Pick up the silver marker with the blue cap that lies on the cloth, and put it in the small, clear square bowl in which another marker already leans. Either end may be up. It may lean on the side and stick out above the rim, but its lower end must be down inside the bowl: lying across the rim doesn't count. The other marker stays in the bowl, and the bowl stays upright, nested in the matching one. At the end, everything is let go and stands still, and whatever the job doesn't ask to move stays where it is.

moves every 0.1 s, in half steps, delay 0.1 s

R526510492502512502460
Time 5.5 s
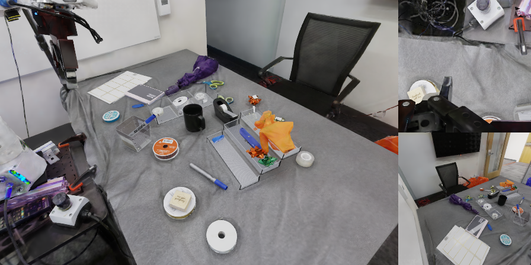C542 R412563363491593465436521574088e309480342

R554520487504522502460
R572526483504530502460
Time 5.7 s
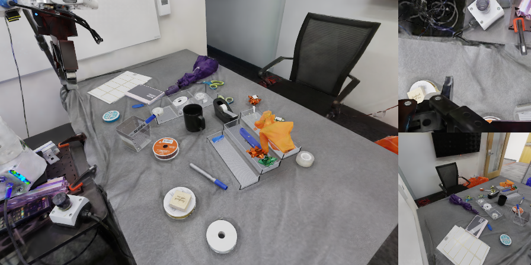C542 R413564362490593465437521575081e310479342

R590532481506536504469
R598534481506540504479
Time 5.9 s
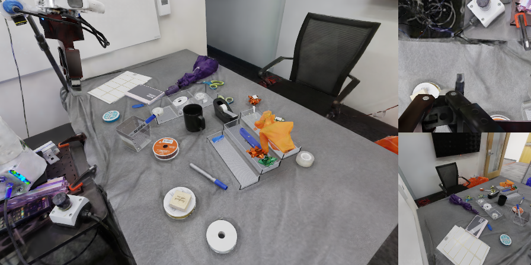C542 R417566361488594467442520579062e315478344

R596532485506538504489
R598532485506540504500
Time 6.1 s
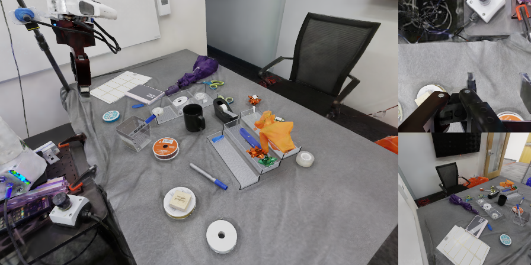C542 R423569359484594470449518584046e322475347

R600532485506542504500
R596530487506540504500
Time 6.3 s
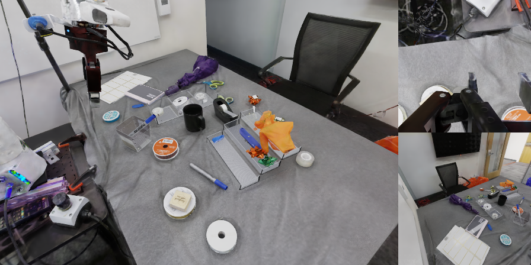C542 R429571357480594473456516588045e329474350

R600532485506540504500
R602534483506540504500
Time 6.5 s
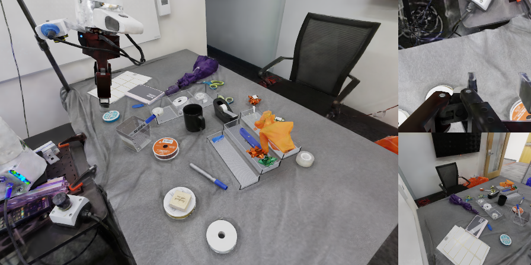C542 R435574356477594476464514592045e337473353

R598532485504538502500
R600536483504538502500
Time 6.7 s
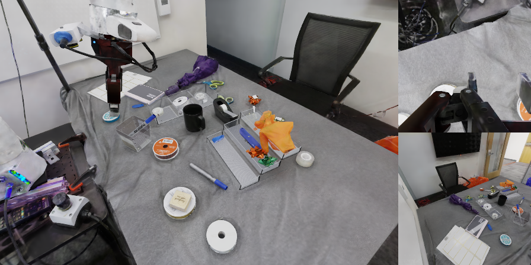C542 R441576354474594480473512595045e345473356

R602538483504540502500
R598536483506538502500
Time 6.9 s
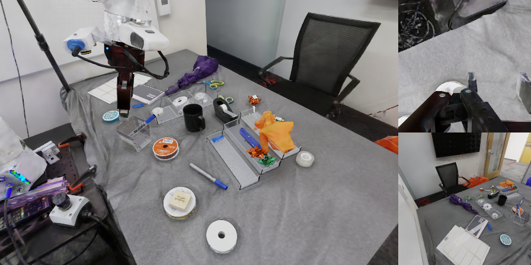C542 R446579353471594484481511598045e353474358

R600538481506540502500
R602540481504540504500
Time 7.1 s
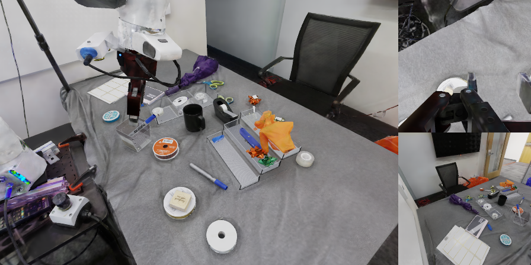C542 R452582352469594488490509599045e360476360

R596536481504538504500
R598538481504538504500
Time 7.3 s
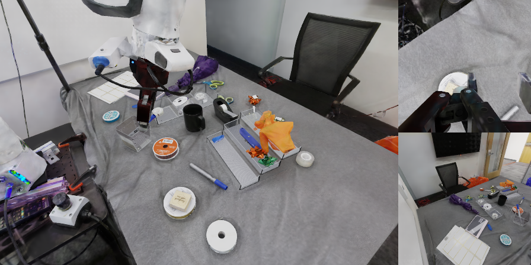C542 R459585350468595493499508600045e367478361

R596540481504540506500
R590536483504538506500
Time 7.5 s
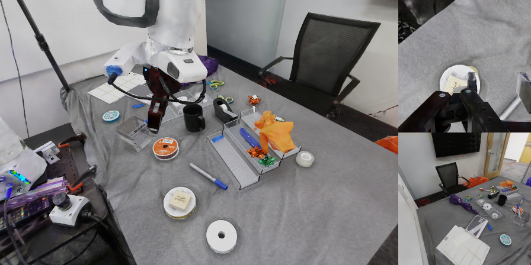C542 R465588349467595497508506599045e375481362

R590538481504538506500
R592540481506540506500
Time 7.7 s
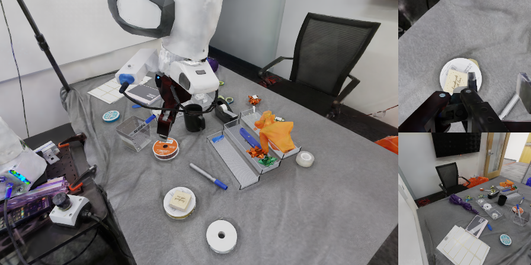C542 R471591347467594501517505598045e382485362

R586538483506538506500
R588542481506538506500
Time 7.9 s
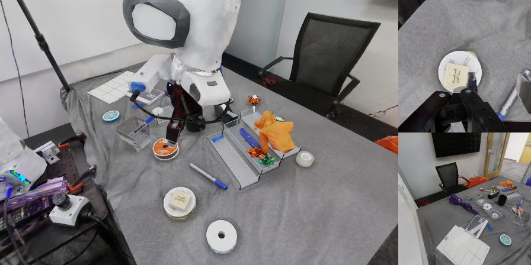C542 R476595346466594506526504597045e388489362

R590546481506538508500
R586544485504536508500
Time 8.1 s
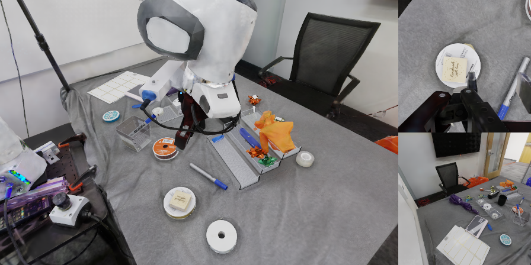C542 R481598344466594510534502594045e394494361

R588548485504536506500
R586550485504536506500
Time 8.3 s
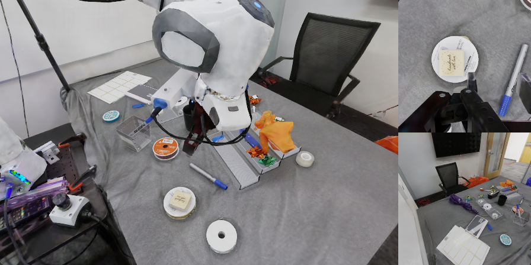C542 R487602343466593514543502590045e399500360

R582546487506536506500
R564532491506526504500
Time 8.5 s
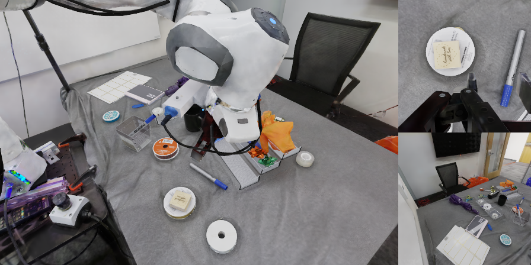C542 R492606341466592518550501587045e404506358

R556528495504522504500
R548522499504520504500
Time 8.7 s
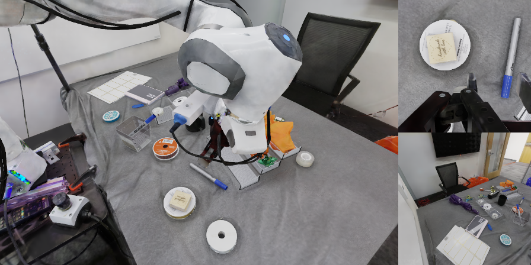C542 R496609340467592521555501583045e408511356

R544518500504520504500
R538516500504518502500
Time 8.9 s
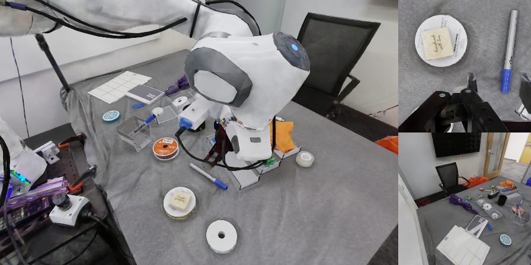C542 R499611340467592523559501581045e410515355

R534514500504516502500
R528512500504514502500
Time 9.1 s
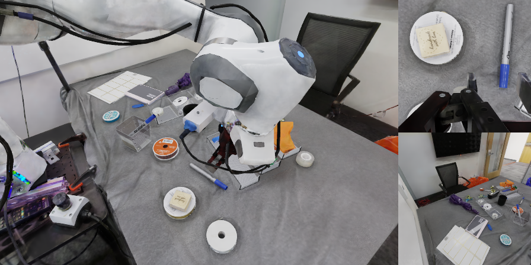C542 R501613339468592524562501579045e412518354

R526510502504514502500
R524508502504512502500
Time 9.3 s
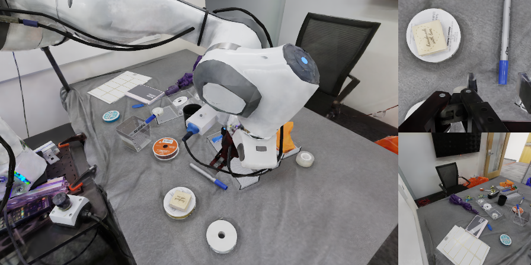C542 R502614339468591525564501577045e413521353

R524508502504512502500
R520506502504510502500
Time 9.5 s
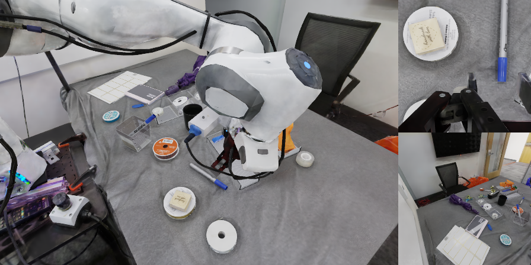C542 R504615339469591526565501576045e413523352

R516502504504508502500
R512498504504506502500
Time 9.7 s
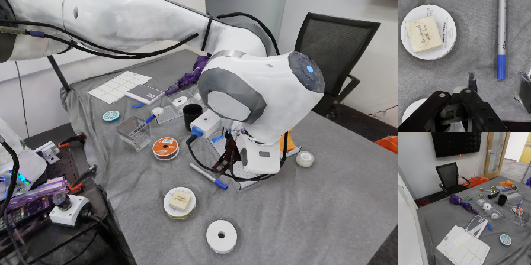C542 R505616338469591527566501575045e414524351

R510494506504506502500
R508494506504506502500
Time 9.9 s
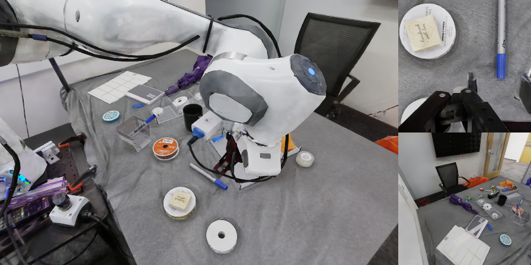C542 R505617338469591527567501575045e414525351

R506494506504506502500
R506496504
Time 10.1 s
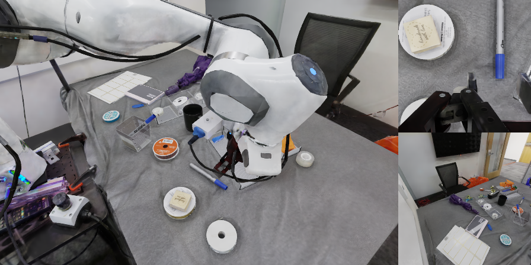C542 R505616339469591528567500574045e415526351

R504498502
hold
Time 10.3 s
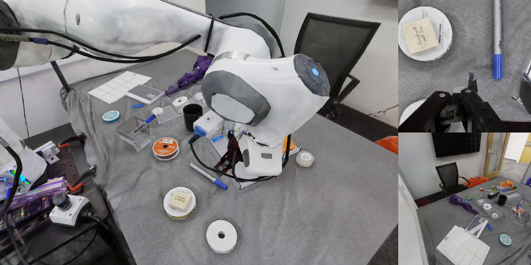C542 R506616339469590529568500573045e415527350

hold
hold
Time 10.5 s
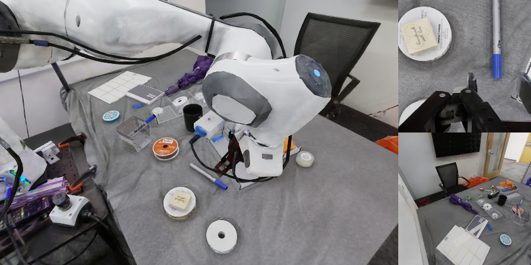C542 R506616339469590530569500573045e415527350

hold
hold
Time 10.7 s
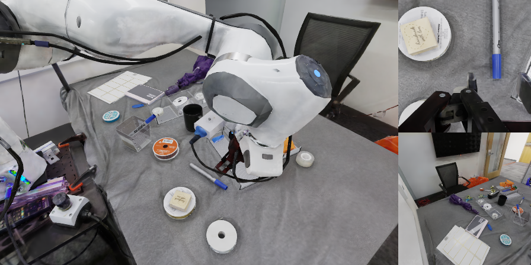C542 R506616339469590530569500573045e415528350

hold
R496526514
R494552528
R494566534498498500500
R494584536
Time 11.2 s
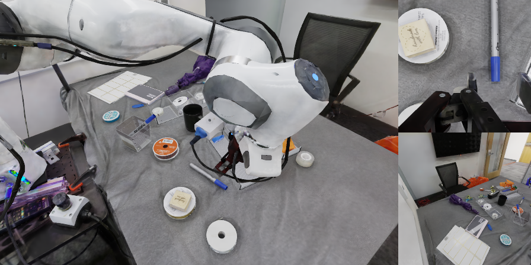C542 R506619341468590530568500573045e415528350

R494592536
R494584532
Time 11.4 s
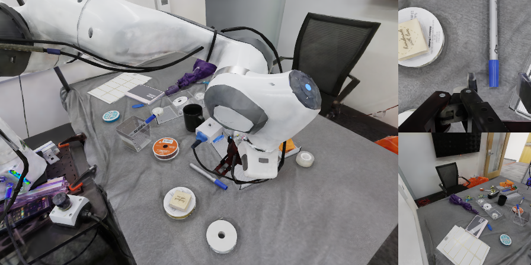C542 R506625344468590530568500573045e416530352

R494586526498498496500
R494584522
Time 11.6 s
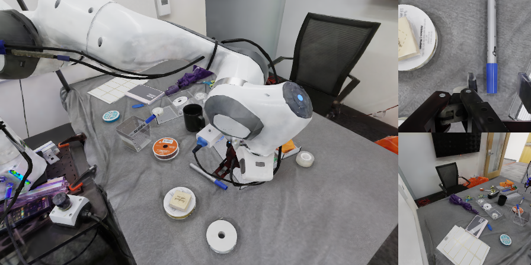C542 R505631347467590529568501574045e417532353

R496578518
R496556510
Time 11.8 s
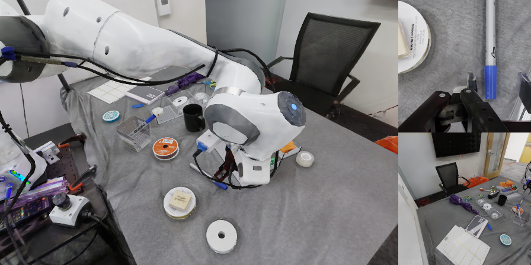C542 R505637348467590529568500574045e417534354

R498548506
R498542502
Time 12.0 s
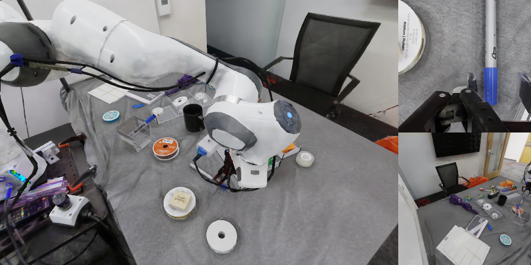C542 R504642350467590529568501574045e418536354

R500540500
R500538500
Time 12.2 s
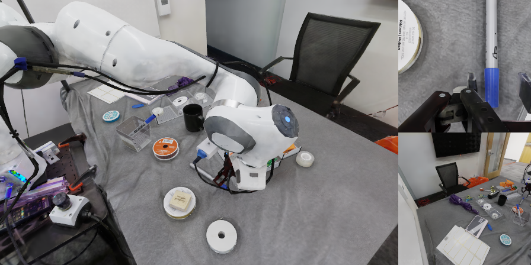C542 R504644350467590530568501573045e418537354

R500534500
R502530500
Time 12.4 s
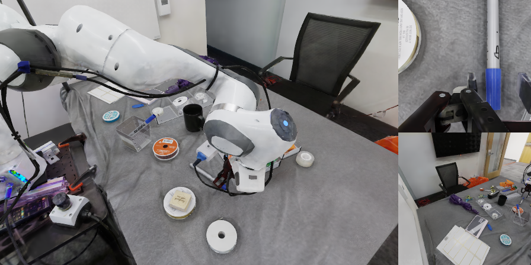C542 R504647350467590529568501573045e418538354

R504526500
R504526500
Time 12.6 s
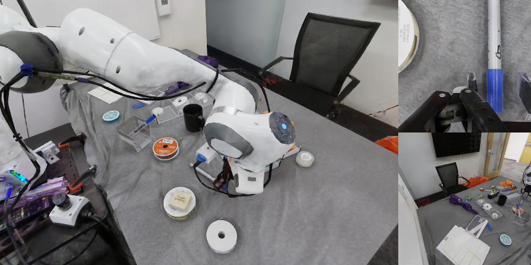C542 R504649350467590530568501573045e419539354

R504526500
R506522498
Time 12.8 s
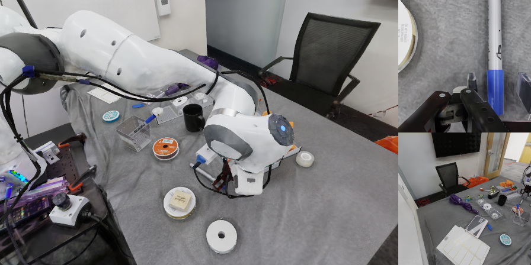C542 R504650350467590530568501573045e419540354

R506516498
R508510496498496496500
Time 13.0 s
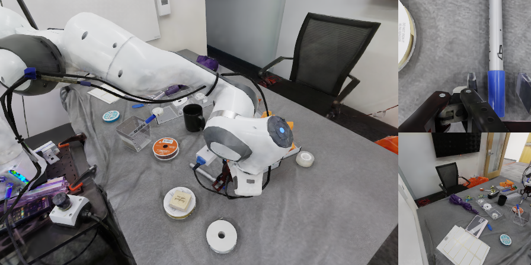C542 R503651351467590530568501573045e419540354

R508508496498496496500
R508506496500496496500
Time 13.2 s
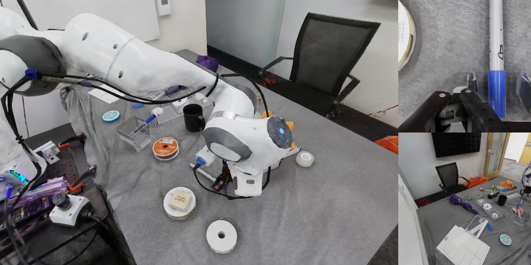C542 R503652351467590529568501573045e419541354

R506506496
R504506496
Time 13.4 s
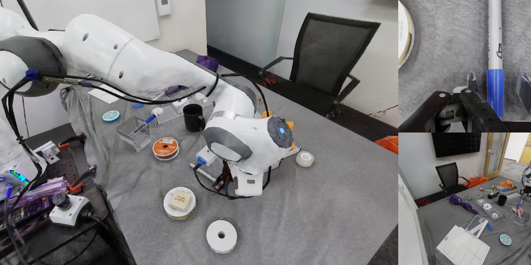C542 R504652351467590529568501573045e419541354

R504504496
R502504496
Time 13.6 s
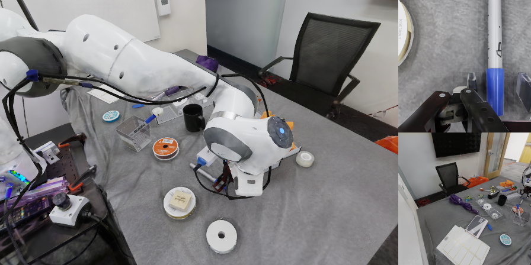C542 R504652351468590529568501573045e419541354

hold
hold
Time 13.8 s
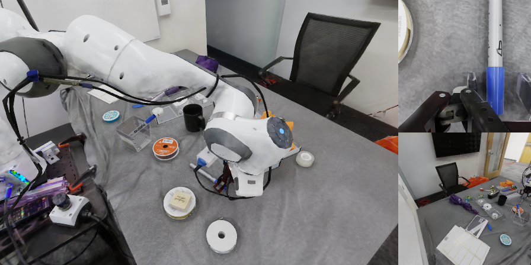C542 R504652350468590529567500574045e419542354

hold
R500498498500500500460
